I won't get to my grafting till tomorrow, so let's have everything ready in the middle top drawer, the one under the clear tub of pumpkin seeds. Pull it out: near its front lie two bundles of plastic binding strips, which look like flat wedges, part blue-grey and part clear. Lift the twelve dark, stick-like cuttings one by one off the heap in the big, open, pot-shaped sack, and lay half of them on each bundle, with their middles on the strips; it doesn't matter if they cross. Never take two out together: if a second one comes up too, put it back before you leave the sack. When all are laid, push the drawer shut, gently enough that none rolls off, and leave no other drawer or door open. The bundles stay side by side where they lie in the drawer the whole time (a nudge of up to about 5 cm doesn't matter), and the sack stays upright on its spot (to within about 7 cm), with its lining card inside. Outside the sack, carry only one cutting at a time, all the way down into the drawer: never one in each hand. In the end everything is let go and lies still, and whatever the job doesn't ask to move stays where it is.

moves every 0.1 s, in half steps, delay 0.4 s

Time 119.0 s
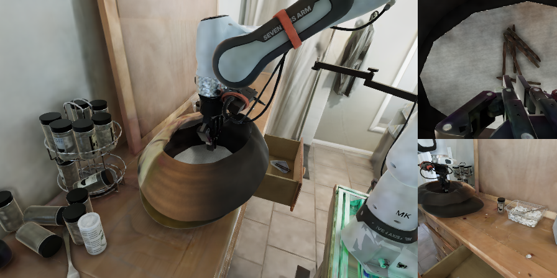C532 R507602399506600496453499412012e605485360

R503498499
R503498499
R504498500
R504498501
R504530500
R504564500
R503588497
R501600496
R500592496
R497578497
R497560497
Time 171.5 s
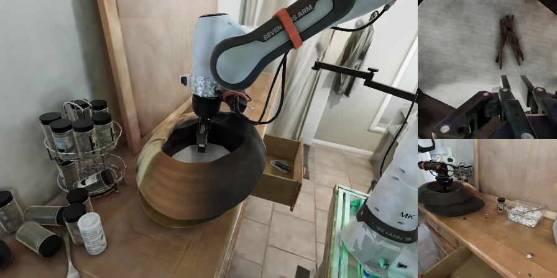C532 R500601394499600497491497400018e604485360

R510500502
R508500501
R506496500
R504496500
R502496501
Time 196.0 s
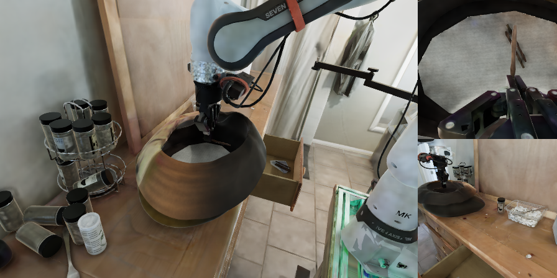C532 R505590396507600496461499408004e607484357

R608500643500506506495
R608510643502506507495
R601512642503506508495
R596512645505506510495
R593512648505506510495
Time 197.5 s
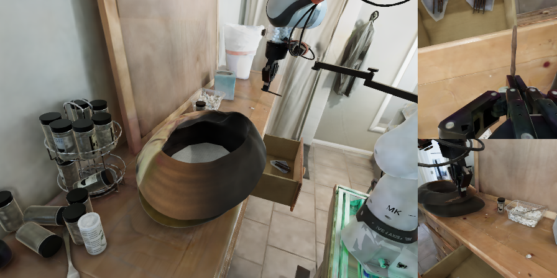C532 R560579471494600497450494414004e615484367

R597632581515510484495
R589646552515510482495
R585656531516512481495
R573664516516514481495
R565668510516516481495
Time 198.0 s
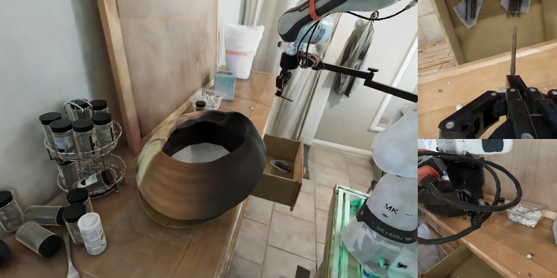C532 R581594492494600500444497417004e616488382

R550672509512512485495
R538676508510508491495
R522680511508504495495
R514682514508502497495
R502684516507502498495
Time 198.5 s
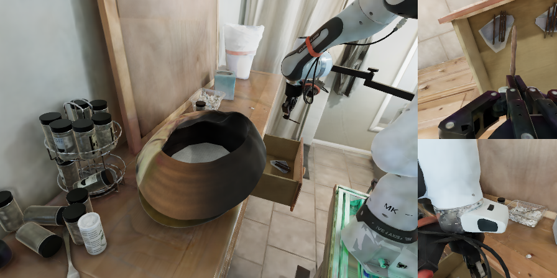C532 R597624496506600506439509421004e617494395

R497682520507502498495
R492666525508502497495
R491650529508500497495
R490618531508500497495
R490592531508500497495
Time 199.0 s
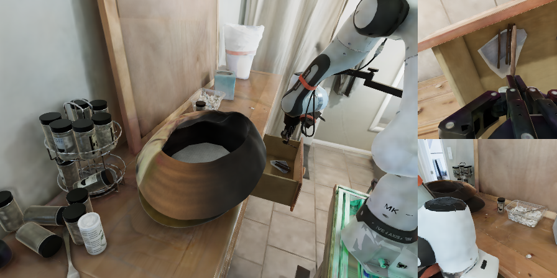C532 R603657494507600507437510423004e615507412

R493564529508500495495
R494546528508500495495
R495526524508500497495
R494514521508500497495
R495506519510500497495
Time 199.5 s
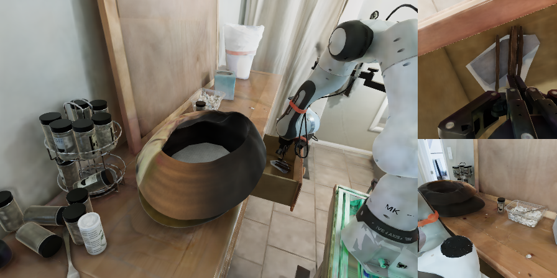C532 R602681494507600506437509423004e611524424

R495502518510500497495
R496502516508500497495
R495504513508500497495
R495504509505500498495
R495504507
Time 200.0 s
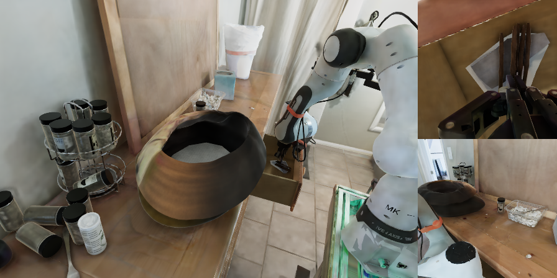C532 R602685496507599507437510423004e610528426

R499504504
R503500503
R504500501
hold
hold
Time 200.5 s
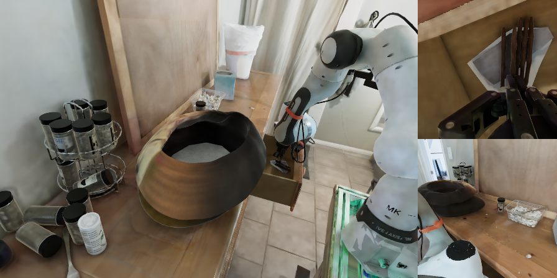C532 R601686497508599510437513423004e608529426

hold
hold
R498500499500500500514
R498500499500500500508
R498498499500500500507
R498500499
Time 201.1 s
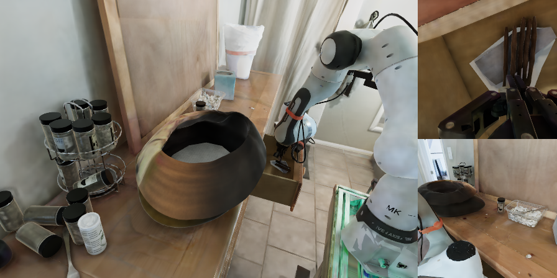C532 R602686498509599510437514423004e608529426

R498500499
R498500499
R498500499
R498500499
hold
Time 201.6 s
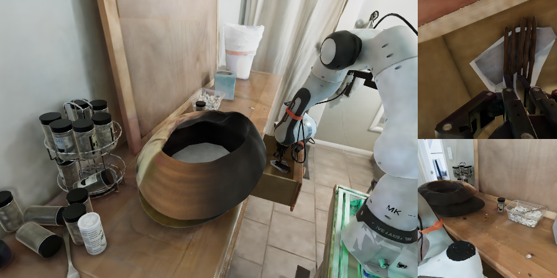C532 R602686498509599510437514423012e608528426

R501500498
hold
R501474498
R501450498
R501402498
R502358494
R504322484
R506300472494500500500
R503292465492498499500
R500294457491498501500
R489300457490496503500
R478306457490496503500
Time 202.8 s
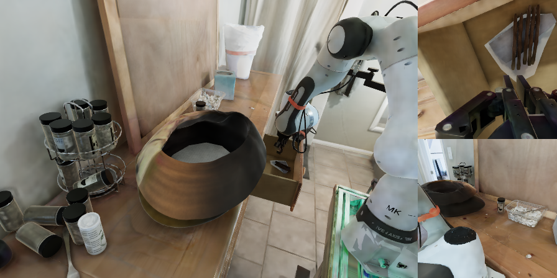C532 R601670502509599514437516424012e609519420

R462314460487490499500
R450322463484484496500
R428332470481476493500
R412338479479470492500
R392352480478466489500
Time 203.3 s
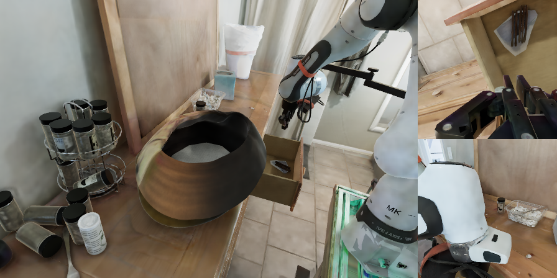C532 R599634503510599514436517425012e613499402

R384362479476464489500
R377376459476462489500
R376386443477462487500
R381404415479464492500
R387418394484466498500
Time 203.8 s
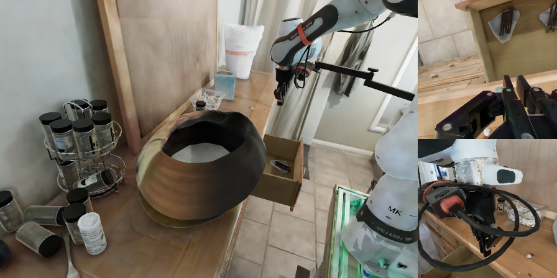C532 R584603500515598509447516416012e612492390

R400436371487470501500
R410448351488472504500
R419464332487474506500
R427476317487476506500
R434482311490476505500
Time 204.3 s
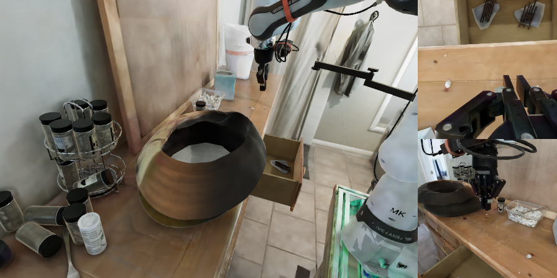C532 R559585490519598504465511407012e607490385

R436486310490478505500
R437486313492480505500
R439488315492480505500
R437488319493480506500
R436488321493482506500
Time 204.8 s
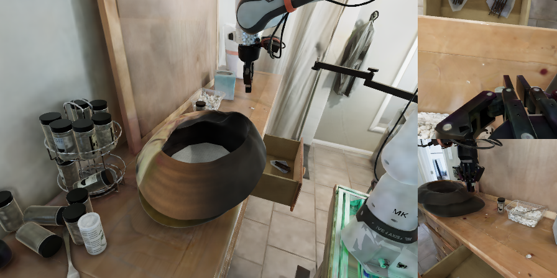C532 R540580464516599504480507402012e608486373

R436490323493482506500
R434490327493482506500
R433490328493482506500
R433492330493482506500
R434512337493480506500
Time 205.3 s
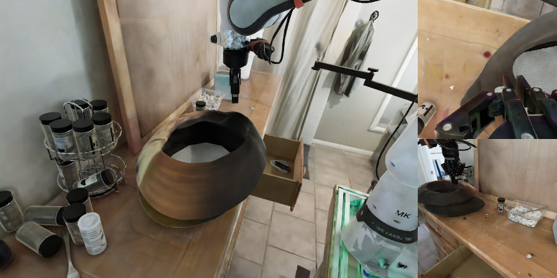C532 R524578432513599503493504400012e610484361

R437534342493480506500
R450576375493486506500
R462612404494492504500
R478624440493496502500
R488624465494498500500
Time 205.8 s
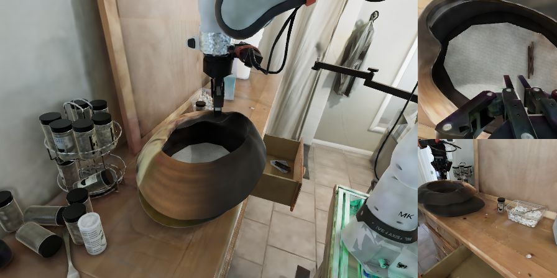C532 R508577402509600502505502400012e611483354

R494594483
R497568490
R498536493
R498516493
R501504492
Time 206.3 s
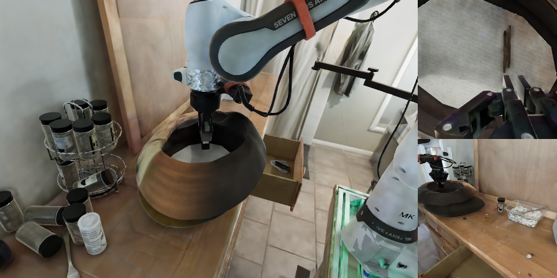C532 R502595387507600501510500400012e606484356

R501500492
R503500493
R503500493
R504500495
R505500498
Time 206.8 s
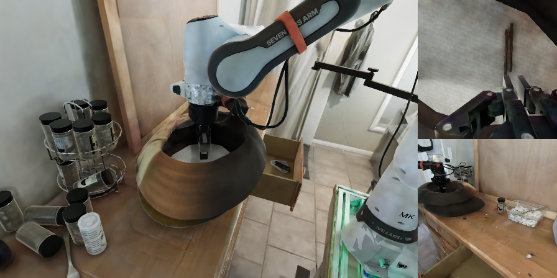C532 R501602387507600500510499400012e603485359

R504500501
R506500502
R505500504
R503498503
R503498503
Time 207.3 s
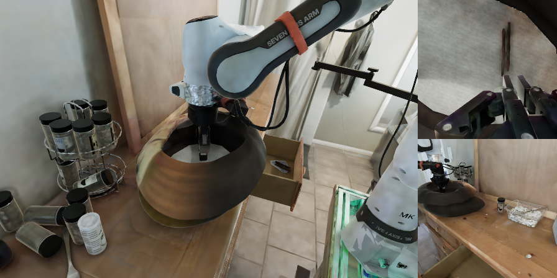C532 R501602385507600500510499401012e603485359

R501498503
hold
hold
hold
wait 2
R496524494500500496487
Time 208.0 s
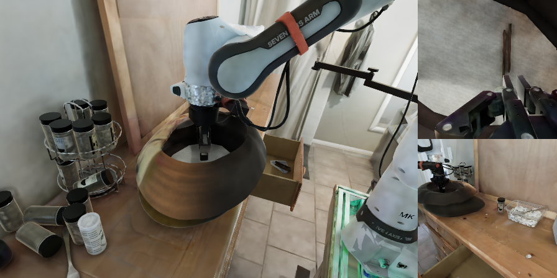C532 R502602386507600500510500401012e603485359

R494550489501500492487
R490582487498500493491
R486606486498500495500
R485602488495502496500
R487588490494502498500
R487556490
R488530493
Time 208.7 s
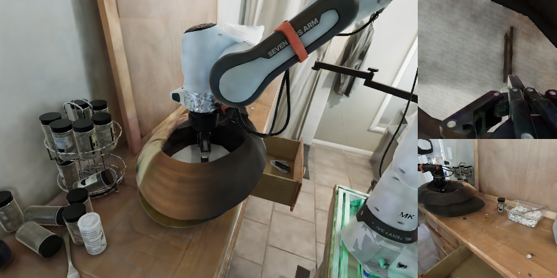C532 R502607386509600503511502401000e601486361

R491514496
R490508498
R492506499
R492506499
R492506499
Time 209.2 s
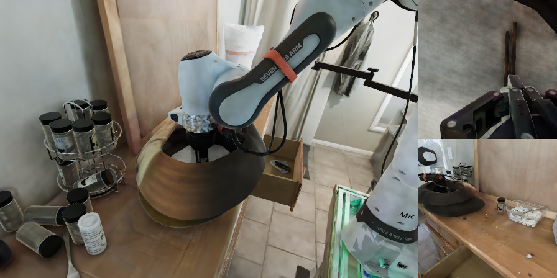C532 R502619384510599501511500401000e595488367

R492506499
R494504500
hold
hold
hold
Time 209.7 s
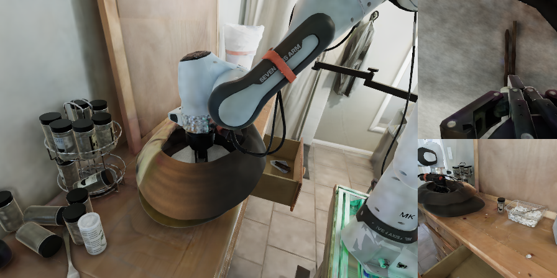C532 R501619384510599501511500401000e595489368

R503498499
R504498500
R504498500
R504498500
R504498500
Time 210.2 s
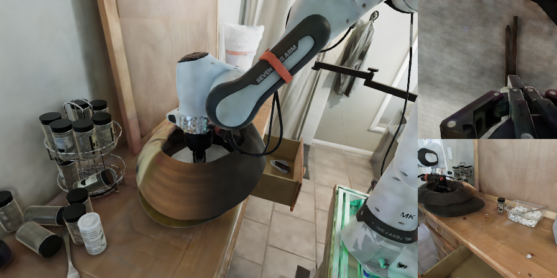C532 R500620384510599500510499401000e594489369

R504498500
R504498500
R504508500
R504520500
R504528500
R503534499
R501528498
R496522499
R494518498499500502534
R494518498499500502534
R495518496497500503531
R497518490497500503521
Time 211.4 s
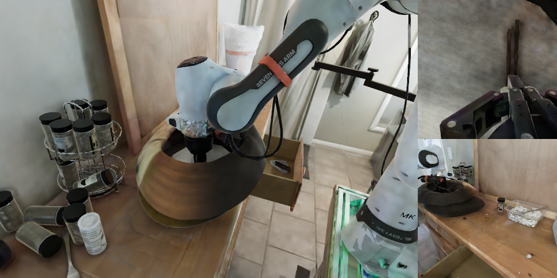C532 R501622384512599501511500401000e593490370

R497518490497500503511
R500516489
R499506497
R499506497
R499506497
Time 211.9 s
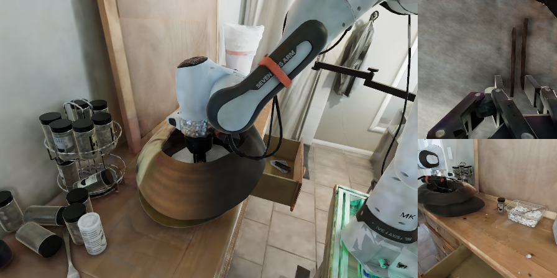C532 R501623385511599502511501401033e592490370

R499506497
R499506497
R499506497
R499506497
R499484497
R499462497
R502426501497502501494
R504392506499502504494
R509374514499498504487
R518368520500496504491
R524390520501496503491
R528414517
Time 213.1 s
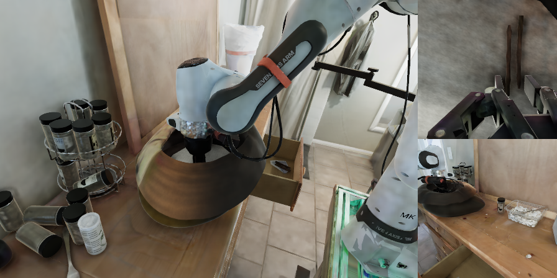C532 R500622384510600500509499400029e593490369

R524442509
R522462504
R521474502497496497500
R519478501497496497500
R518478503496496499500
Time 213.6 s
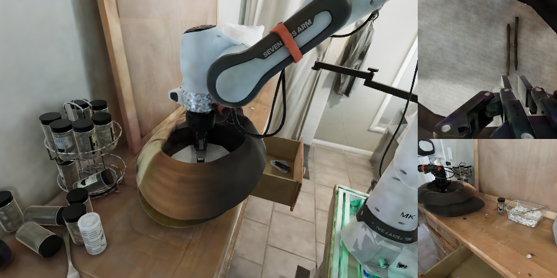C532 R500606387506600501508501400016e601486362

R518478503496496499500
R516480504
R512484502
R507490498
R503498497
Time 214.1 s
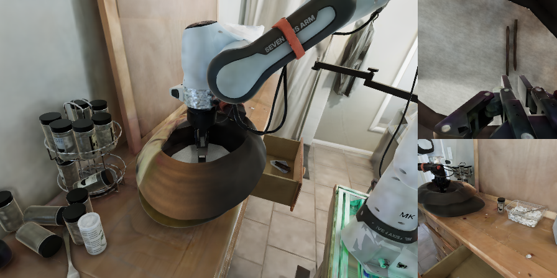C532 R500604387507600501508500400016e602485360

hold
hold
hold
R497502501
R496502500
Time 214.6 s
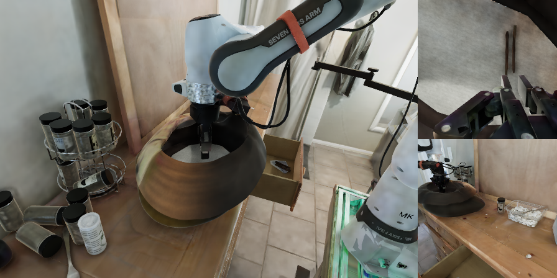C532 R502601387507600500510500400016e604485358

R496502500
R496502500
R496502500
R496502500
R493534497
R490568492
R490590494
R491600496
R490590498
R487576499
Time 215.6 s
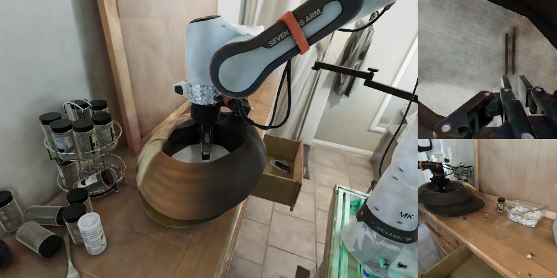C532 R503603387507600500510499400016e603485359

R487554501
R489540502
R490524505506504502500
R492514505506504500500
R492510505506502500500
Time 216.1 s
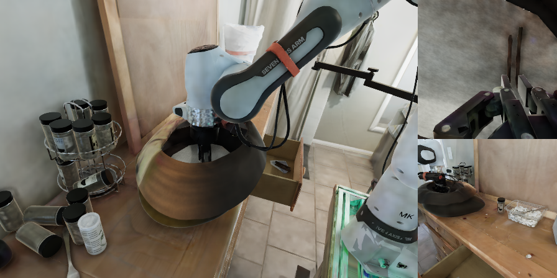C532 R503617386508600498511497401016e598487366

R492508505506502502500
R492508503
R492508503
R495508502
R496506500
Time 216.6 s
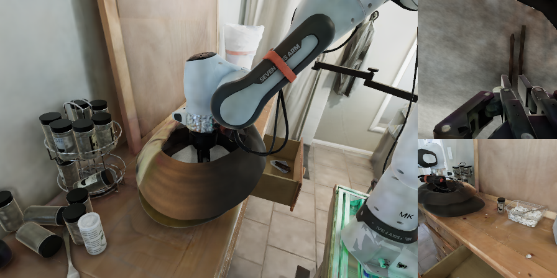C532 R503620386508600498511497401016e596488368

R498504499
hold
hold
hold
hold
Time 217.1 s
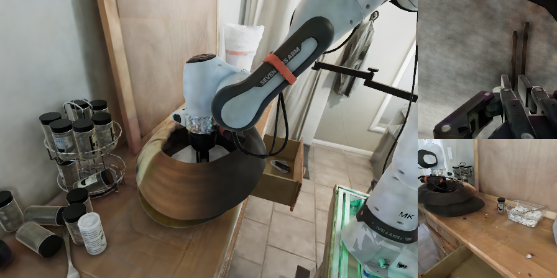C532 R502621386507600500510499401016e595489369

R502508501
R500516500
R500522500
R501524498
R501518498
R501514498
R501512496
